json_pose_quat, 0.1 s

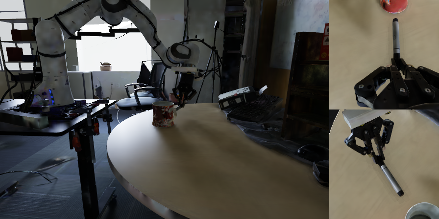R 624 71 42, -17 -48 -86, -94 33 1, 17. Camera 631 -951 269, -9 97 -24, 100 9 0
{"arm": {"position": [0.624, 0.071, 0.042], "rotation": [0.216, 0.558, -0.787, 0.150], "gripper": 0.017}}

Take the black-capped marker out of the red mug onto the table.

{"arm": {"position": [0.632, 0.072, 0.021], "rotation": [0.217, 0.554, -0.790, 0.148], "gripper": 0.000}}
